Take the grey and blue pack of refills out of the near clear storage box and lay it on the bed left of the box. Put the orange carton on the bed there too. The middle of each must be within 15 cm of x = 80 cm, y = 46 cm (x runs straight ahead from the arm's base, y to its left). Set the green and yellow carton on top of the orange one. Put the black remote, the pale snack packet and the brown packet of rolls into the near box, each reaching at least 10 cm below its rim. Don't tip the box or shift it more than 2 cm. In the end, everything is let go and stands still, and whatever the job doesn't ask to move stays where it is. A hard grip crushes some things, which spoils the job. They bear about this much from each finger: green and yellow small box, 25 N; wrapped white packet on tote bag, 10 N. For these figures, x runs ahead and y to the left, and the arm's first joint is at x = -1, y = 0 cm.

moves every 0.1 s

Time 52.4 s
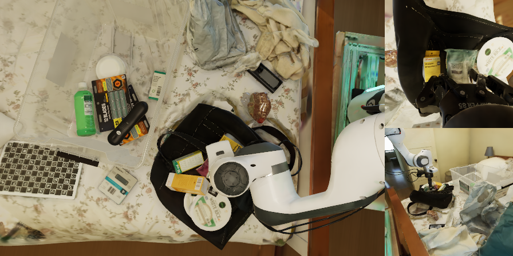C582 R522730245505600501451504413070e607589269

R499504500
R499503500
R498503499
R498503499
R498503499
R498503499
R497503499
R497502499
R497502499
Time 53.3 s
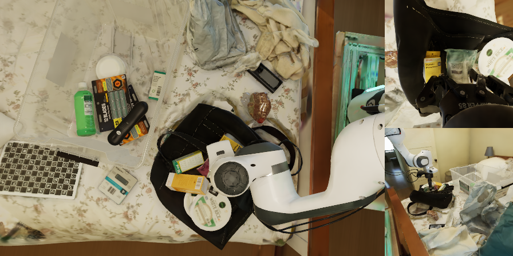C582 R523731245506600502451504413070e607589269

R496501499
R496500499
R496500499
R497500499
R498500499
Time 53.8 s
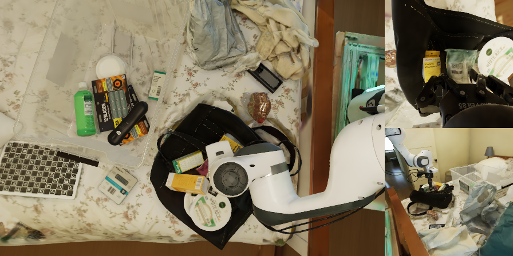C582 R522731245505600502451504413070e607590269

hold
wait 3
R500485503500505500500
R499470506500510500500
R494446515499517500500
R491426522499522500500
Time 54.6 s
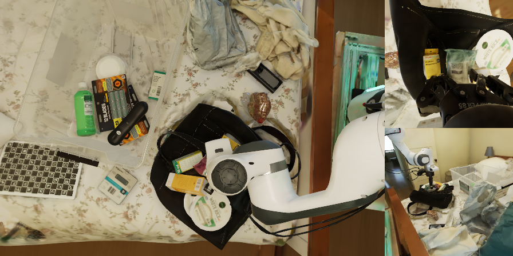C582 R518725247503600501442503419070e609588270

R485414532498526499500
R481412539498528499500
R476418544498528498500
R473425547499528498500
R467436551499528497500
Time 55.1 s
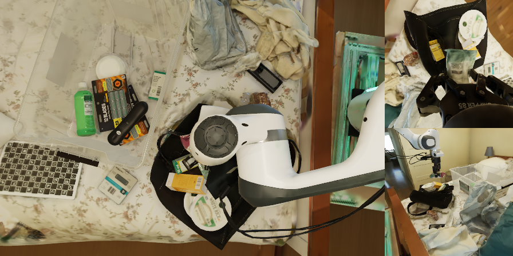C582 R506695262500600498417499444070e615582278

R462444554499528497500
R456456558498530498500
R451465560497531499500
R446478561496532500500
R443487561496532500500
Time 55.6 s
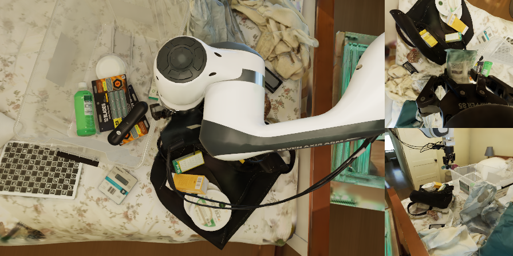C582 R489678287496600497402495479070e609585283

R440495562496531500500
R439500562496530500500
R437506562496530500500
R436510562496531501500
R438522559496533501500e441570534
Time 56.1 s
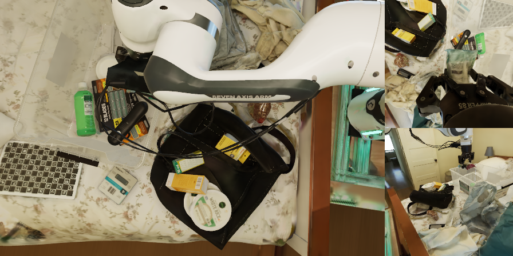C582 R468678313490599497402491520070e592599289

R441534556496535500500e443581541
R453555540495534498500
R464572526494533497500
R477585510494531496500
R486589499494529496500
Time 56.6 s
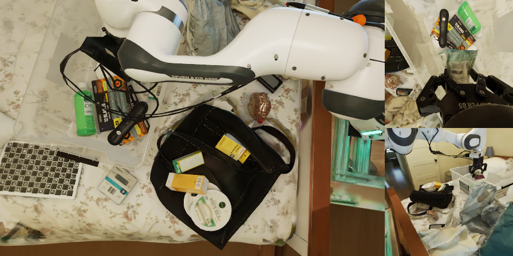C582 R456701329492600499420494559070e577622298

R489588494495522498500
R490586494496515500500
R491579496496508501500
R492574498496505502500
R492560499496503502500
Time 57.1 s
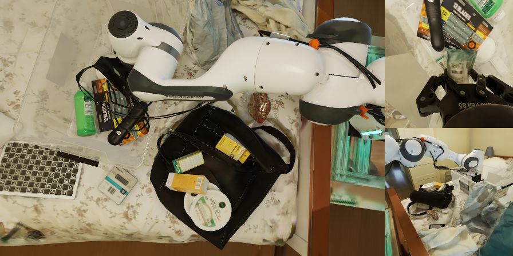C582 R455735327495600499429497571070e572640298

R492548499496502503500
R491534499496502503500
R491525498496502503500
R491513497496501502500
R492505497496501502500
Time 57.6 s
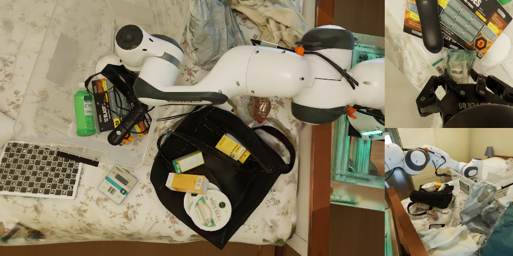C582 R455748328494600500430496571070e571650300

R493499497496501502517
R495497497496501502517
R496496497495502502514
R497497498495502501506
R498498498496501501500
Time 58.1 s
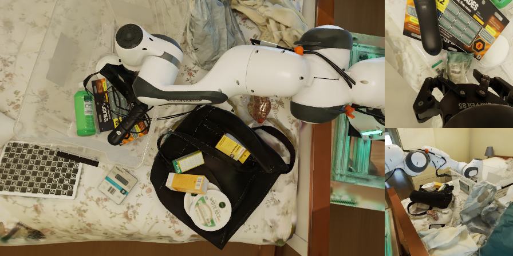C582 R453748327492600498431496572087e571652301

hold
hold
R502501498
R502501498
R502501499
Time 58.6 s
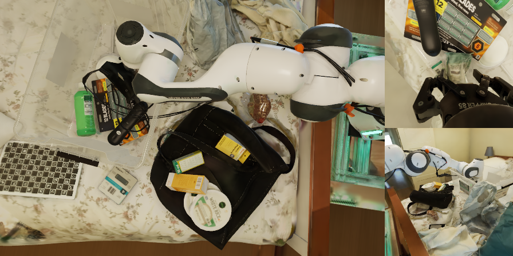C582 R453748327492600496431497573087e571652302

hold
hold
hold
hold
hold
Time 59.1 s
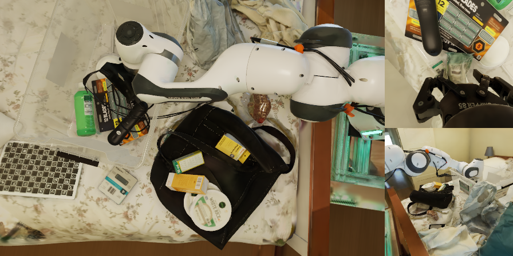C582 R453748327492600496430498572087e571651302

R500484501
R500469501
R501443501
R503421500
R505406499500499499500
R509400498499497499500
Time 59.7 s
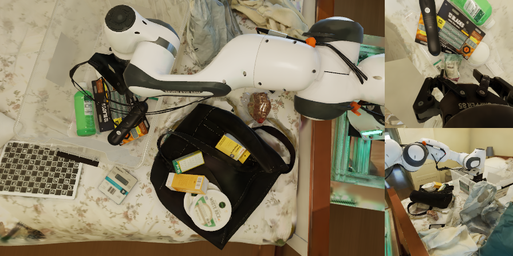C582 R450727327490599496429496571087e572642302

R512401498499486500500
R514405500499476501500
R522416487499468502481
R529425474499464503481
R537447456498461503484
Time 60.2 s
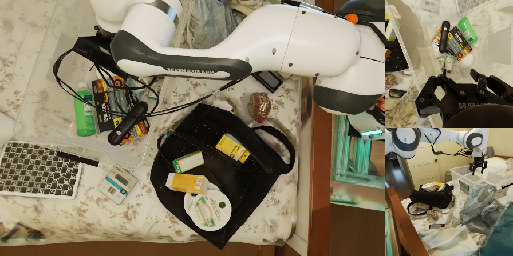C582 R451692324486599490410492543071e577624300

R544464441498458503493
R552482427498457503500
R556493420499458504500
R560500417499459505500
R563503416500461506500
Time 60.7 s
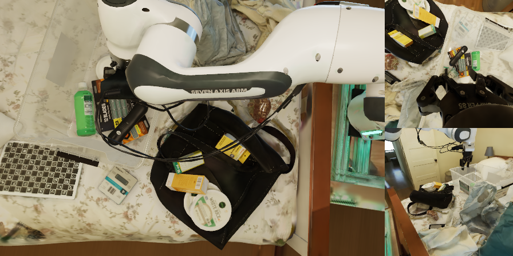C582 R462684296489597479401487492067e587604291

R564503417500461506500
R565504419500461507500
R564509422500459507500
R562514426500458508500
R557526433500457508500
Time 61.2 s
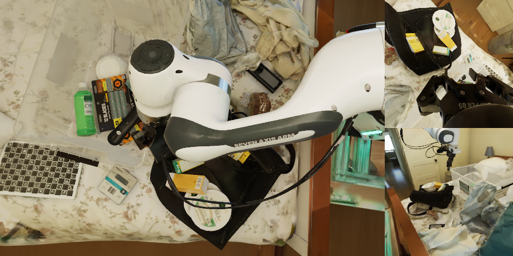C582 R479686264495595470420478444067e598592284

R553535439500457509500
R546550448500458509500
R540560454500459509500
R531561467499465508500e493507498
R522560476499470507500e487511500
